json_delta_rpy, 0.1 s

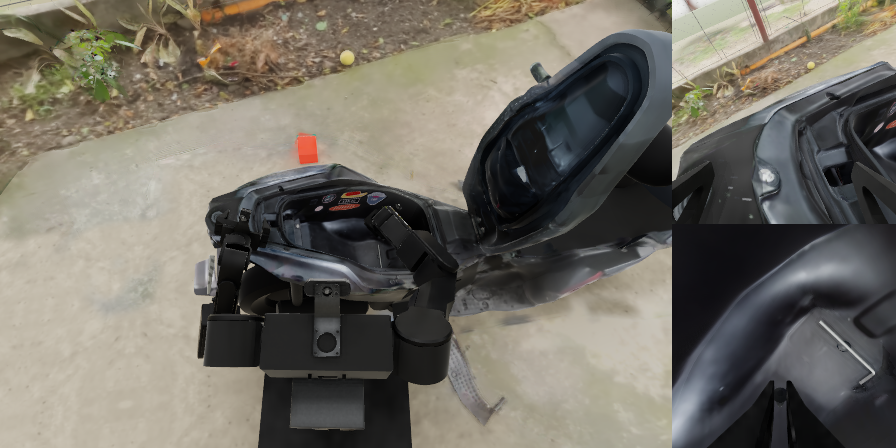R 530 -140 667, 19 17 -97, -66 -71 -25, 9. L 376 250 1046, 93 2 -36, -9 -95 -29, 99. Camera -168 -41 2066, 46 3 -89, 3 -100 -2

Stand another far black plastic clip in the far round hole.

{"right": {"position": {"x": 0.7, "y": 6.8, "z": 15.2}, "rotation": {"roll": -0.1, "pitch": -3.0, "yaw": 2.8}, "grip": 0.04}}
